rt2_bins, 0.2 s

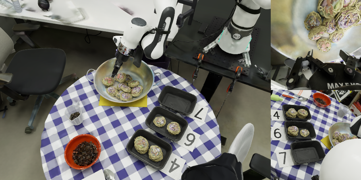R 419 -529 99, 27 -32 -91, 93 31 16, 88. Camera 1042 -60 958, -53 -28 -80, -47 88 0

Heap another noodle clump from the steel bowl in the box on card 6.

0 133 123 112 128 128 128 0
